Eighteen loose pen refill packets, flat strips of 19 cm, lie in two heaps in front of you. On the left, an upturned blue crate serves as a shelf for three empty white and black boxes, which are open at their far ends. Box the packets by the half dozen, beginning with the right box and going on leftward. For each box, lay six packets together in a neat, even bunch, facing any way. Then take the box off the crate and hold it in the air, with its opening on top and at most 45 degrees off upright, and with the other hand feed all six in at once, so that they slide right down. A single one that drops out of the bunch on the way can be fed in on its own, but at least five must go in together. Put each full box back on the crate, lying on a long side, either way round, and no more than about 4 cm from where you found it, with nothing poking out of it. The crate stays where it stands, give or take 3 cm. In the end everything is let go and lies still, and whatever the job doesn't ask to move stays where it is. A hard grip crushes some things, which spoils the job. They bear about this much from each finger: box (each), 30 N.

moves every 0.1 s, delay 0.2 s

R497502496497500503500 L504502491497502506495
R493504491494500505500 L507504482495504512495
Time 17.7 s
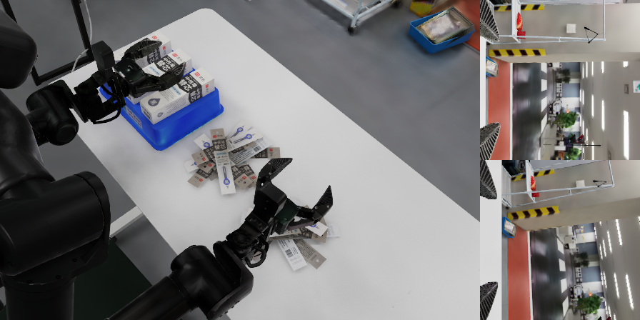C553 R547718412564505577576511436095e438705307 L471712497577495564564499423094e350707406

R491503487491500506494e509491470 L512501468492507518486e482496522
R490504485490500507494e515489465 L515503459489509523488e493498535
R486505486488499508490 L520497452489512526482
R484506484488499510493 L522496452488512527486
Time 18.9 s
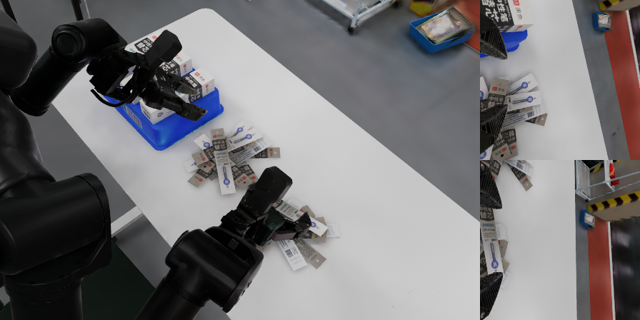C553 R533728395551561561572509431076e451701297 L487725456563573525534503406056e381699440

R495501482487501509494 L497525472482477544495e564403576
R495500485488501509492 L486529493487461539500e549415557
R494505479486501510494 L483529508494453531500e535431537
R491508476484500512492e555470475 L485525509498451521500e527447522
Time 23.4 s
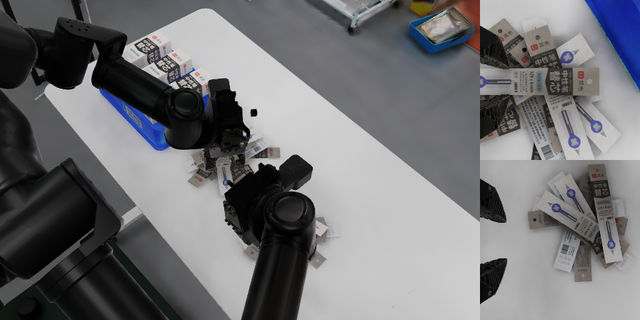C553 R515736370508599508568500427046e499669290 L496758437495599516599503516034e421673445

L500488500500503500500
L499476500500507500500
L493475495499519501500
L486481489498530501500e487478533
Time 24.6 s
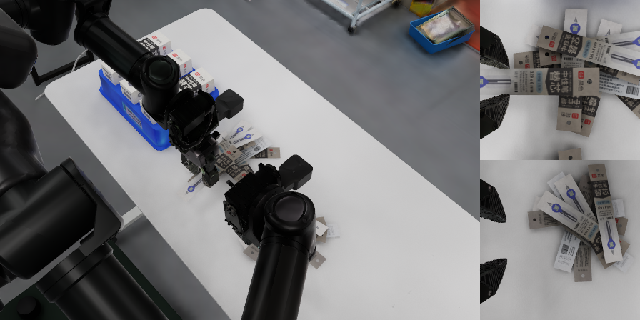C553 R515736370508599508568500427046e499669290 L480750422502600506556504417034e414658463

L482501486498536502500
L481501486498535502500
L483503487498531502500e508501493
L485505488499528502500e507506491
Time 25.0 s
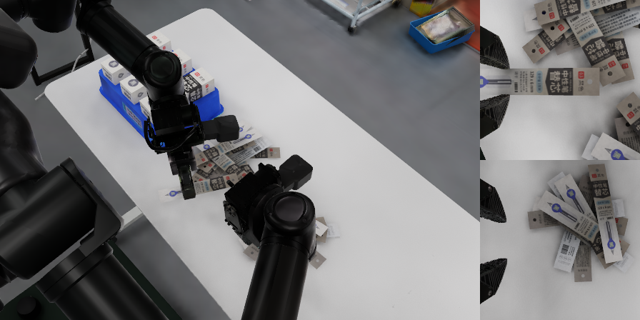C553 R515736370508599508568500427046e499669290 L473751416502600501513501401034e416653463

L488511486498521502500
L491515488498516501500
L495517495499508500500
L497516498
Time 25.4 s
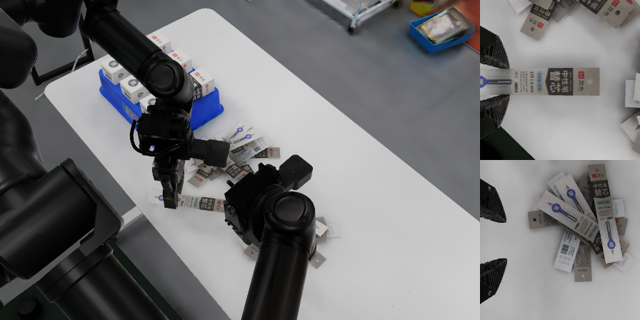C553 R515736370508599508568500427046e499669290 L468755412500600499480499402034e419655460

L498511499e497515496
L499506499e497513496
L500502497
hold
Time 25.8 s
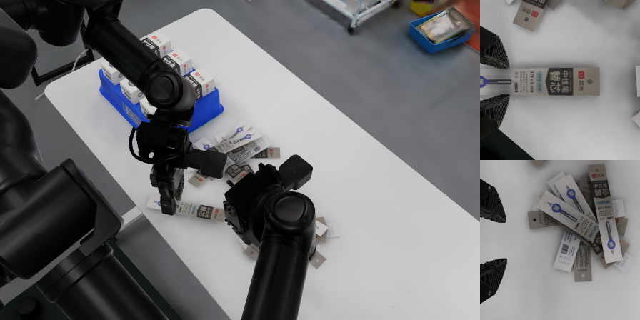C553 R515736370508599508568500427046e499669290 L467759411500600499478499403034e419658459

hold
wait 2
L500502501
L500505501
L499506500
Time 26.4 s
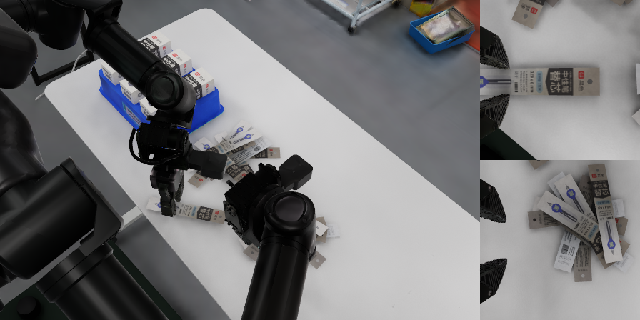C553 R515736370508599508568500427046e499669290 L467759411500600499478499402034e418660458

L499506500
L499506499
L499506499e498510496
L499506498e498511495
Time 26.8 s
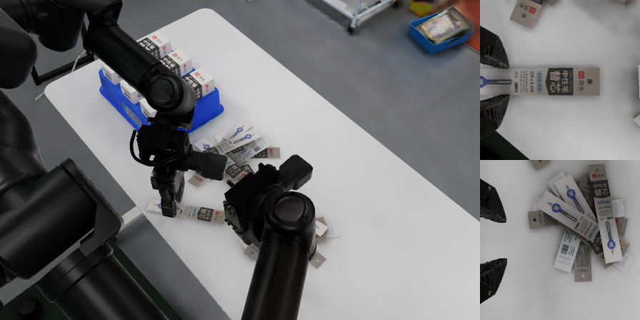C553 R515736370508599508568500427046e499669290 L468761412500600499479499402034e418661458

L500506497
L500500500
L500500500
hold
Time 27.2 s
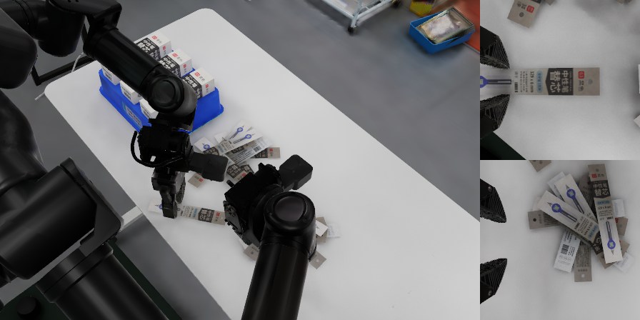C553 R515736370508599508568500427046e499669290 L468762411500600499478499402034e418663457

hold
L500501500500500500514
L500501500500500500513
L500500499500500500511
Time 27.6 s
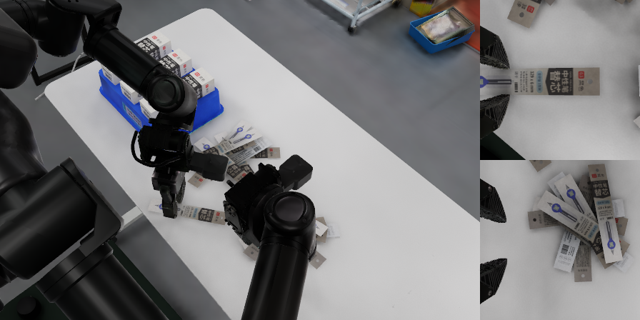C553 R515736370508599508568500427046e499669290 L468762412500600499478499402035e418663457

L500500499
hold
hold
hold
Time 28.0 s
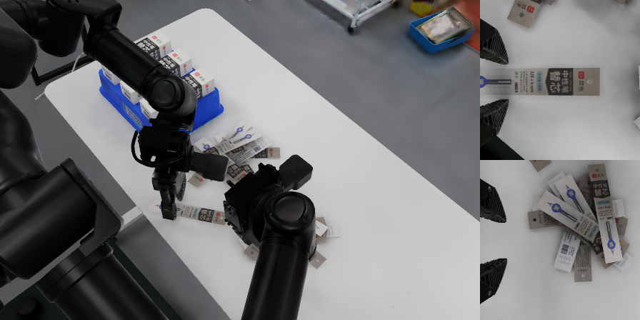C553 R515736370508599508568500427046e499669290 L468762411500600499478499402046e417662458

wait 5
L500489501
L500478501500498499500
L511470519501490496500
L519468534501483494500
L525472548502478493500
L528476552502476492500
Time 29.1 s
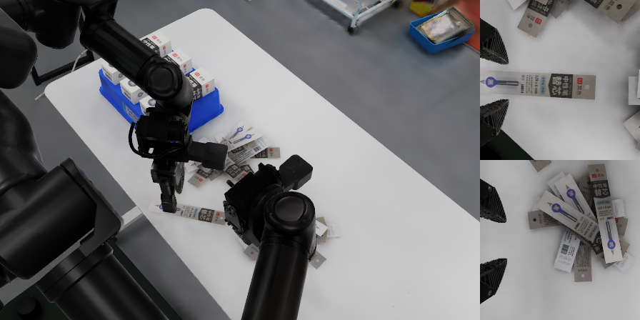C553 R515736370508599508568500427046e499669290 L471752417503600499491500400046e414659462

L527480552502476492500e479500515
L526480550502477493500e482501512
L522483542500479494500
L520485538501482494500
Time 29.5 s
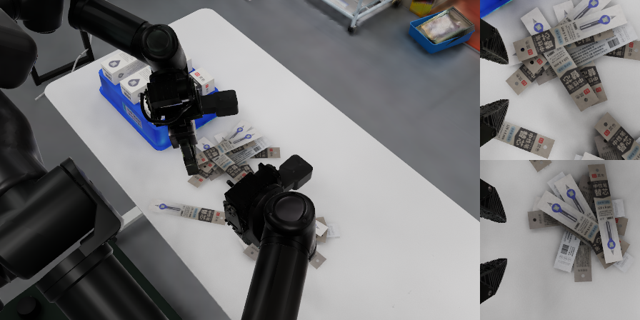C553 R515736370508599508568500427046e499669290 L481744436513599505523502403046e407657469

L515488533501485495500
L513489528501487496500
L507493517500493498500
L503496507
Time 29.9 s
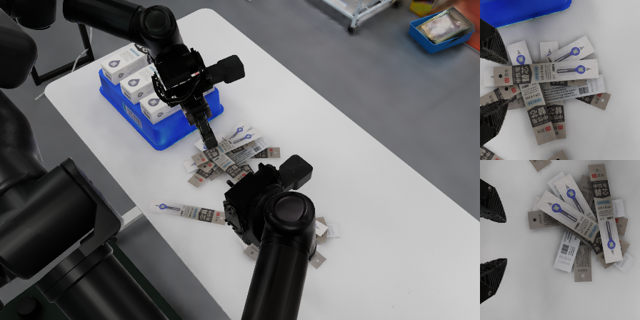C553 R515736370508599508568500427046e499669290 L488739449518598510544501410046e404656471

L500498503
L500498502
L501498502
L501498502
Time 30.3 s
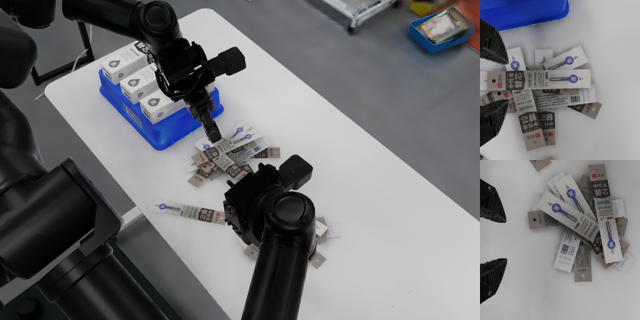C553 R515736370508599508568500427046e499669290 L489739450518598509545500411046e403656472

L500499502
hold
hold
hold
hold
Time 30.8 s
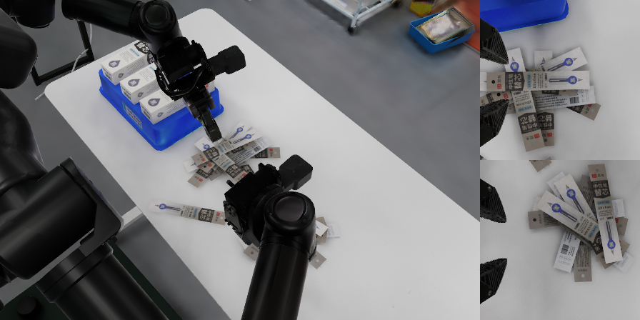C553 R515736370508599508568500427046e499669290 L489738450519598510546500411046e404656471

L507505504
L514511508499500498500
L523518513499500497500
L526524516499499498500
L525525516499499498500
L522525515
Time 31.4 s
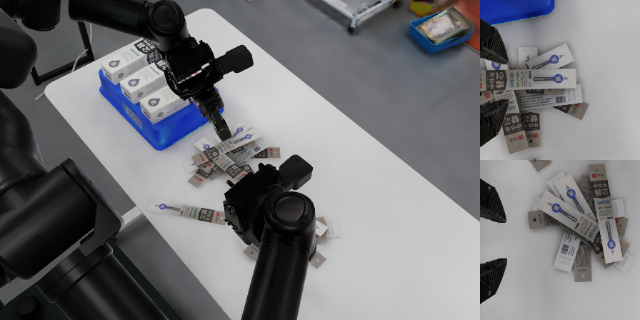C553 R515736370508599508568500427046e499669290 L498744455523597507546496411046e408656468

L516523511500500499500
L512521507
L506518505
L503516502
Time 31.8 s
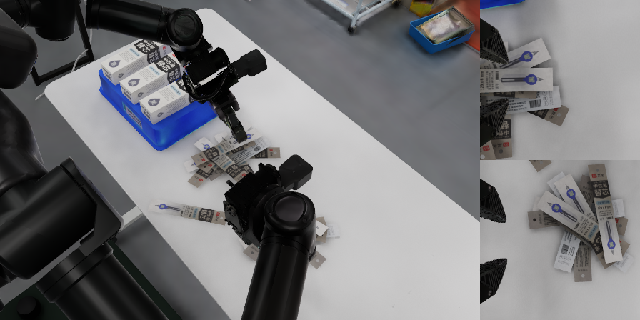C553 R515736370508599508568500427046e499669290 L506752459526596506545493411046e416657462

L501510500
L499507499
L499503499500500500482
L499502499500500500482
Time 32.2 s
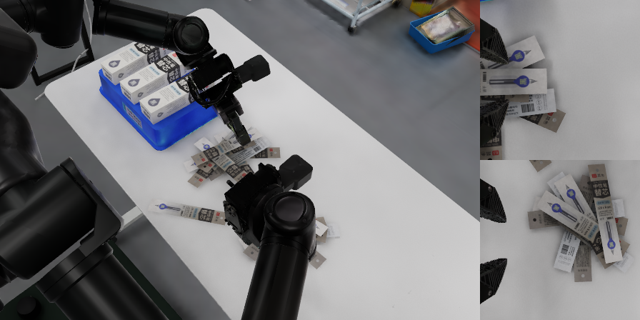C553 R515736370508599508568500427046e499669290 L507756460525597506546494411046e419658459

L499502500500500500486
L499502501500500501494
L499502501500500501495
L499501499500500500495
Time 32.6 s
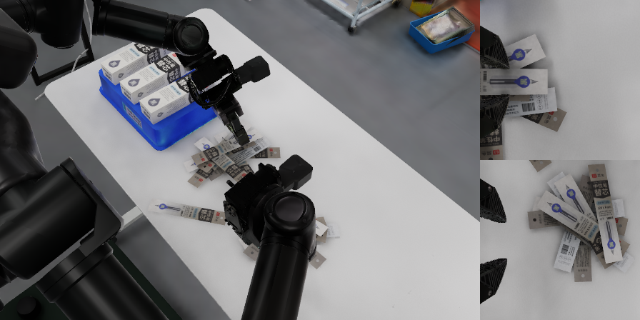C553 R515736370508599508568500427046e499669290 L507757460525597506546494411034e419658459

L500500499500500500505
hold
hold
hold
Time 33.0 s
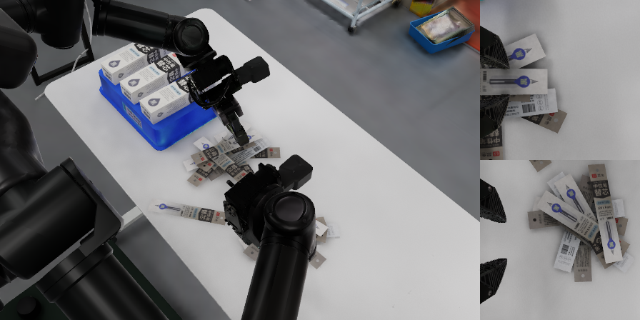C553 R515736370508599508568500427046e499669290 L506757460525597506546494411034e419658458

hold
L500488498500501500500
L500476498500502500500
L494474483501509499500
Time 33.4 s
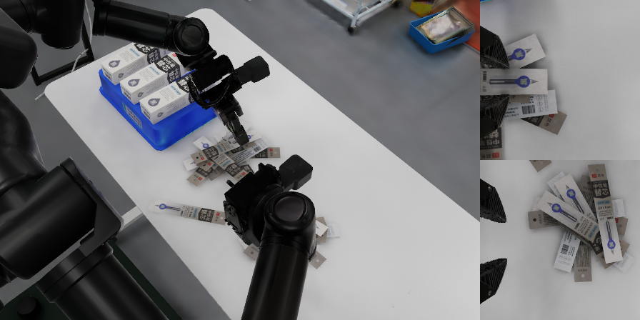C553 R515736370508599508568500427046e499669290 L506756459524597506545494411034e418658460

L487479467502515499500
L480491449501519500500
L478498445501520500500
L475503444502521500500
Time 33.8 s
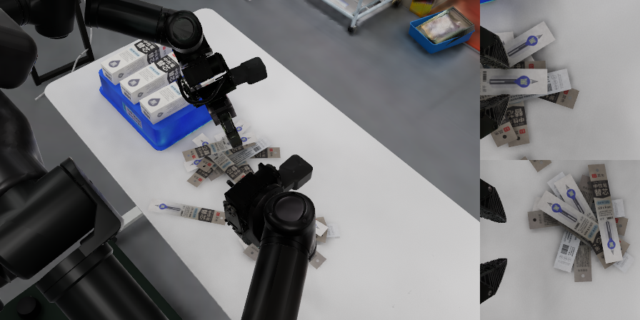C553 R515736370508599508568500427046e499669290 L501748447526597503529496404034e414656464

L474505443502521501500e495515497
L475505445502520501500e498516494
L478504443500519500500
L481505449501517500500
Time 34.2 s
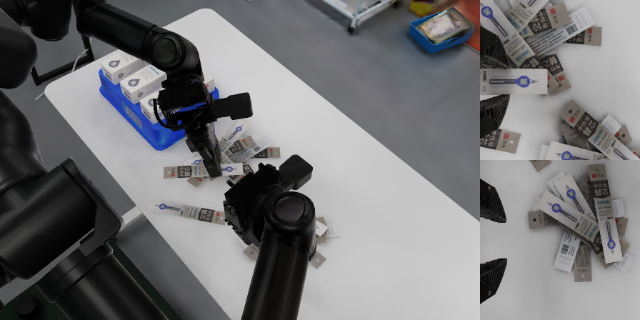C553 R515736370508599508568500427046e499669290 L491749426525597499500499400034e412659464

L481509457501515501500
L487518472501510501500
L493524486500505500500
L496523495
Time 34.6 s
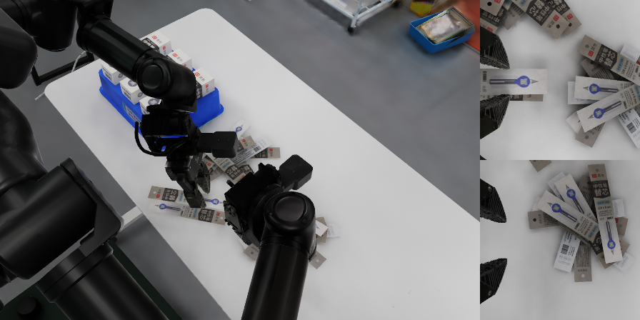C553 R515736370508599508568500427046e499669290 L485753409524597495479500402034e414663461

L497518498
L499510499
L500506500e498508496
L501502500501500500514e499507497
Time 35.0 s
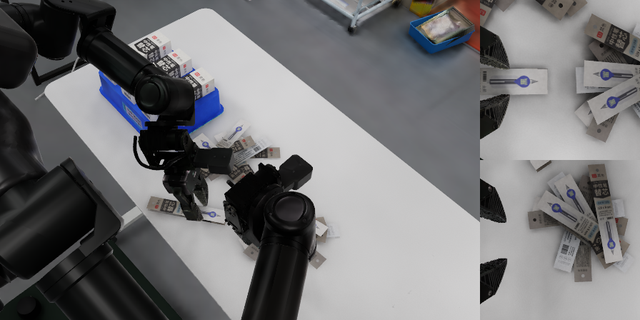C553 R515736370508599508568500427046e499669290 L484760407524597495478500402034e414667459

L500500499500500500513
L501499499499500500511
hold
L501500502
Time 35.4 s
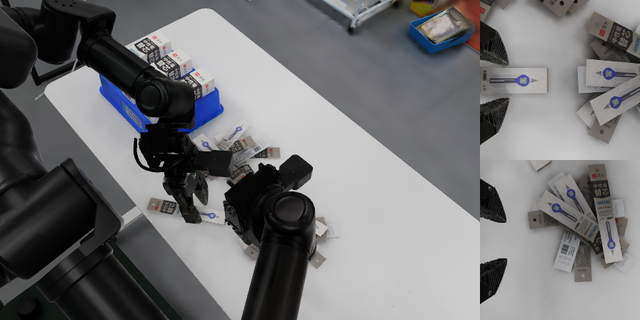C553 R515736370508599508568500427046e499669290 L484760407524597494478500403045e413668458

hold
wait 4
L500488501500498500500
L500476502500496500500
L505470519500483500500
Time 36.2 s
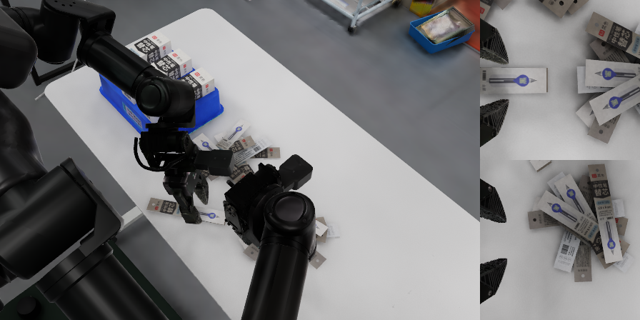C553 R515736370508599508568500427046e499669290 L483759408523597495479500402046e412668459

L508470537500472500500
L509477549500465500500
L508482548499463501500
L506486546499464501500
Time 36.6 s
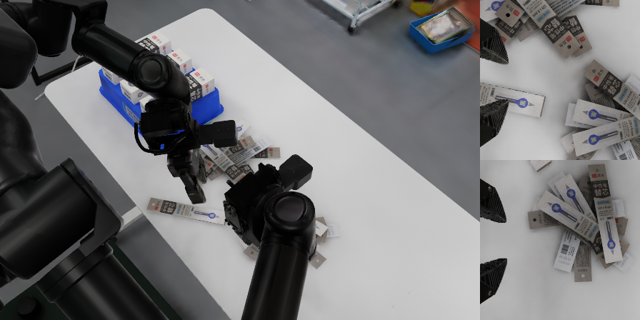C553 R515736370508599508568500427046e499669290 L486748421523597504514501401046e408667463

L506486545499465501500
L505488540499469501500
L506489536499472501500
L504491529499477500500e500489507
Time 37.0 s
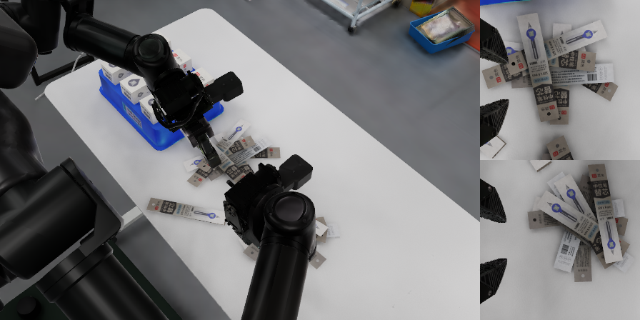C553 R515736370508599508568500427046e499669290 L489742439517598514560501420046e403667466

L504492525499481500500e502484508
L502494516501491500500
L501498506
hold
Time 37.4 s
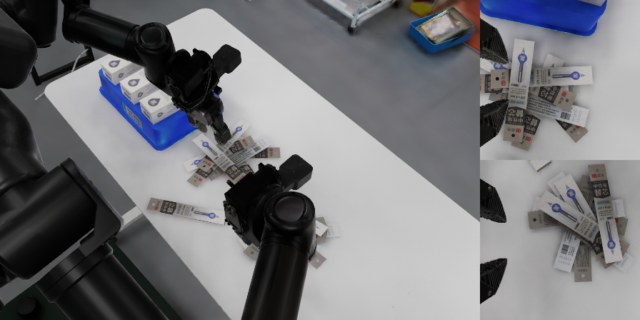C553 R515736370508599508568500427046e499669290 L490739449513598517579500438046e403665468

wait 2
L501502499500506501500
L502503498500512501500
L504503497500519502500
L504504495500525502500e515477501
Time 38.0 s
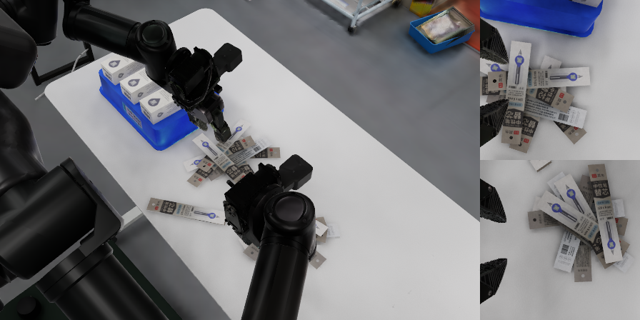C553 R515736370508599508568500427046e499669290 L490740449514598515573501432046e404663468

L505504497501527502500e517475499
L504503501502527502500
L505504499501527502500
L505504498501527502500
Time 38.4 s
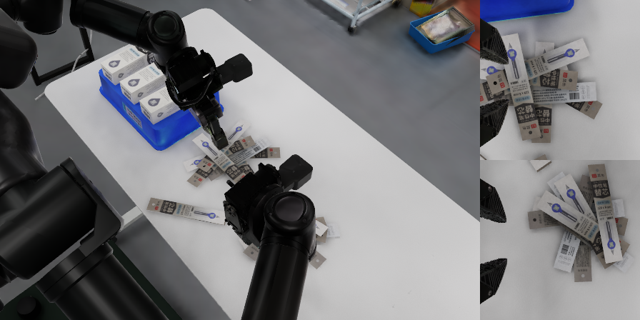C553 R515736370508599508568500427046e499669290 L492742447516598509542502409046e409656468

L505504498502527502500
L505503497501527502500
L505504496501527502500
L505504496501527502500
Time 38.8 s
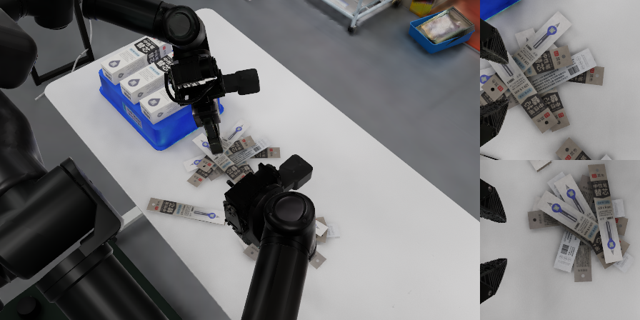C553 R515736370508599508568500427046e499669290 L493745445516599503503503400046e417650464

L504505495501527502500
L503505495501527502500
L503507495501528502500
L503508496502528502500
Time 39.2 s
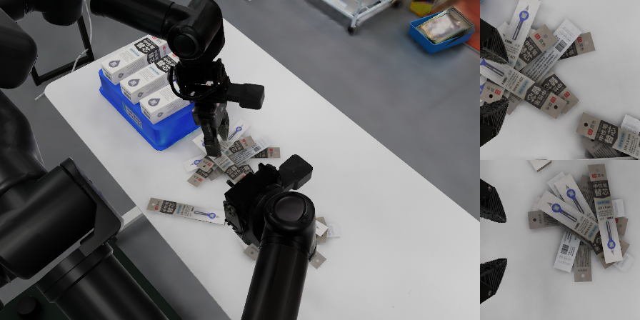C553 R515736370508599508568500427046e499669290 L495747444514599497465502406046e422645460

L502510497502526502500e506499494
L502511497501523502500e504504495
L501517493500517502500
L501521494500513502500
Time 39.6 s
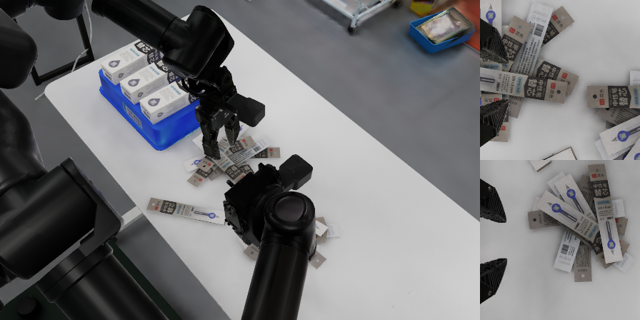C553 R515736370508599508568500427046e499669290 L497750443510599494434502425046e425642457

L500520496500507501500
L499517498e499518497
L500511498e497517499
L499506494
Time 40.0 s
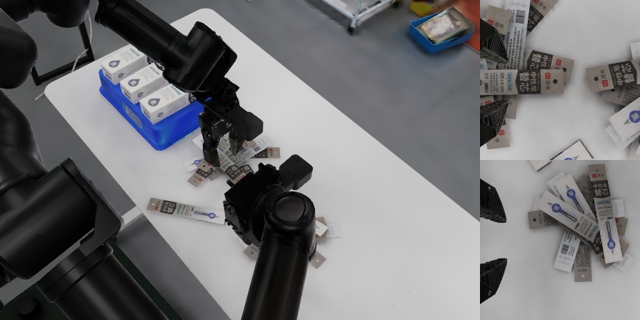C553 R515736370508599508568500427046e499669290 L498757443509600495425503434046e426646455

L500502497499500500482
L500500499500500500482
L500500499500500500486
L500500499500500500494
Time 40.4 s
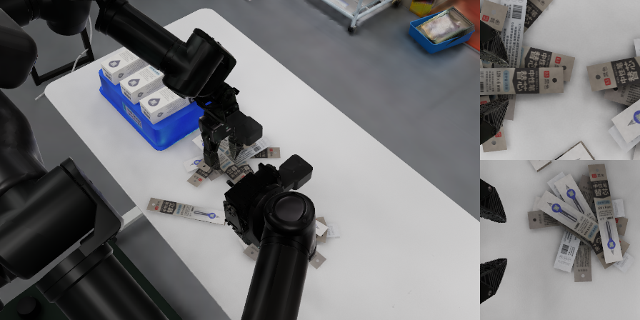C553 R515736370508599508568500427046e499669290 L497759442508599494425502433034e425649455

L501500499500500500495
L501500499500500500495
L500500499500500500505e498505501
Le498504501
L499500497
